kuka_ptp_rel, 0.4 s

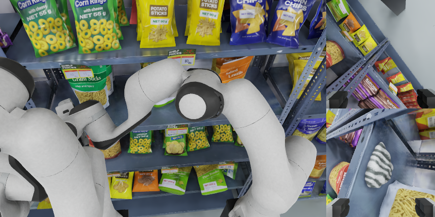R joints 43 49 30 -85 -90 127 54, 397 395 77, 74 15 -66, 60 29 74, 77. L joints 90 5 -17 -166 -102 156 -16, 94 557 -31, 47 11 -88, -74 60 -32, 78. Camera -290 96 865, 67 -7 -74, -10 -99 0

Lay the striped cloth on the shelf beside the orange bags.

R: PTP_REL {A1 -2.00, A2 0.78, A3 0.31, A4 0.32, A5 1.01, A6 6.28, A7 24.26}
R: GRIP(77.6)
L: PTP_REL {A1 0.00, A2 -0.05, A3 0.00, A4 -0.01, A5 0.00, A6 0.00, A7 0.00}
